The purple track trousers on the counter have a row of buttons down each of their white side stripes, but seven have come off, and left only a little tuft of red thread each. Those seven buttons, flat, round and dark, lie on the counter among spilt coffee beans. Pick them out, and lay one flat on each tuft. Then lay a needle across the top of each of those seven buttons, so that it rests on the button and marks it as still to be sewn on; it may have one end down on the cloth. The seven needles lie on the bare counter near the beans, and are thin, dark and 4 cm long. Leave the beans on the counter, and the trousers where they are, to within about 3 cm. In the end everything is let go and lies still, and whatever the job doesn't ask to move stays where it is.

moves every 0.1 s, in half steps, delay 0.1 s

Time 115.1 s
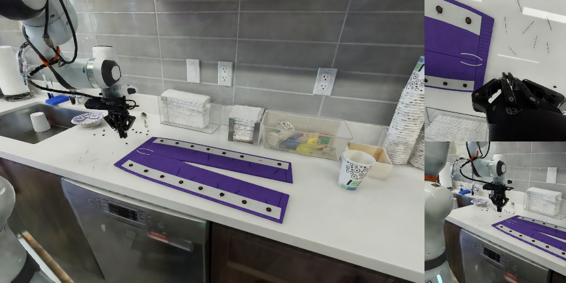C530 R418611454502600497403503523013e411487351

R573474477506502506490
R574474478506502506490
R574474478506504506490
R575476480505504504490
R574476481505502504490
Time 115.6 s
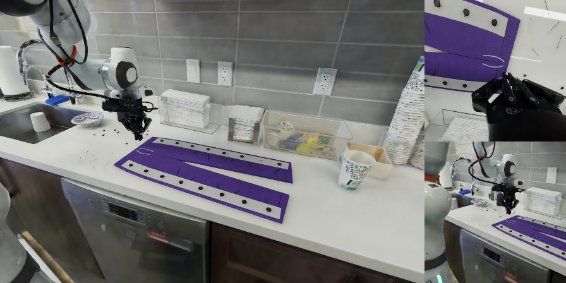C530 R435612449502600497403502525013e415487348

R573476484505502504490
R573474484505502504490
R574474486505502504490
R575474487507502503490
R576474489508502505490
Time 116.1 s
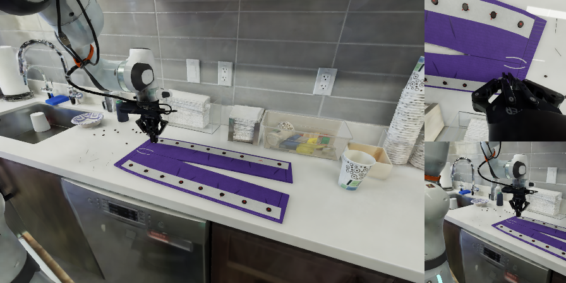C530 R452612443502600497404503527013e419487347

R577474493508502505490
R578474495506502506490
R579474497505502504490
R578476499505502504490
R579480501505502504490
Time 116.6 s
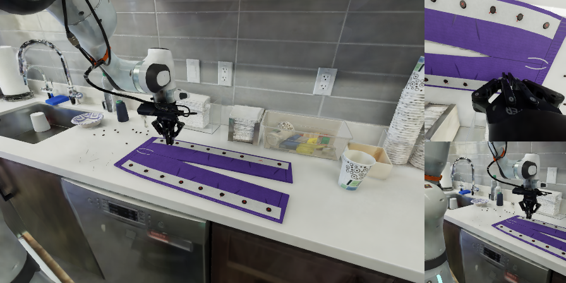C530 R469611438502600498404503529013e423487345

R580484503503502505490
R580486503504502507490
R582486502504502507490
R582484502503502508490
R582482502502502506490
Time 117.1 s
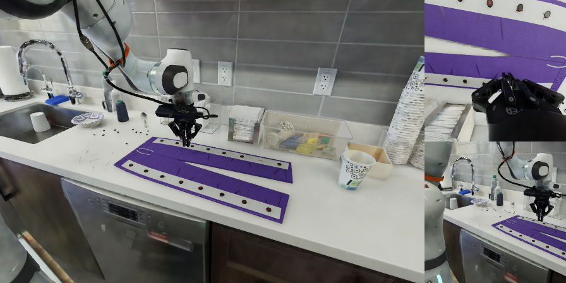C530 R487611434503600499405503531013e428489345

R583482503502502506490
R581482505502502506490
R581484505502502506490
R584484505503502508490
R584484505503502508490
